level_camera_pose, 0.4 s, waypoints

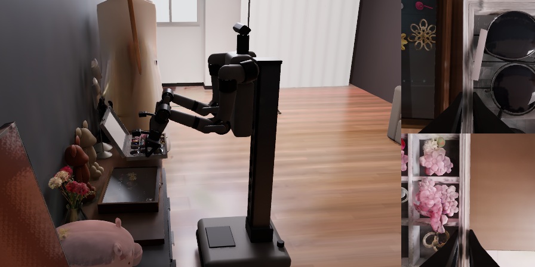R -280 766 2096, -40 91 -5, -10 1 99, 11. L -261 760 1782, -37 93 -4, -11 0 99, 11. Base. Camera 853, 0 34 94, 100 0 0
R430691774460591495490501599011 L435690696463593496489500599011 B500500500

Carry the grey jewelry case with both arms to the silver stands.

R428694781460592495490501599000 L433692702464593496489500599000 B500500502
